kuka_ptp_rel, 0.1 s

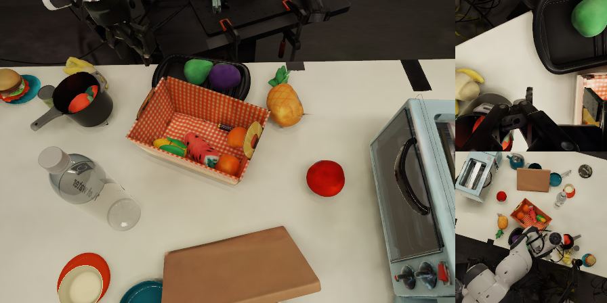R joints -40 8 -14 -140 11 144 -17, 281 -379 146, 2 8 -100, 72 69 7, 64. Camera 806 -366 631, -42 16 -89, 38 92 -2

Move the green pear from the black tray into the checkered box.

PTP_REL {A1 0.92, A2 -1.76, A3 0.24, A4 -2.45, A5 -1.24, A6 1.26, A7 6.04}
GRIP(64.4)
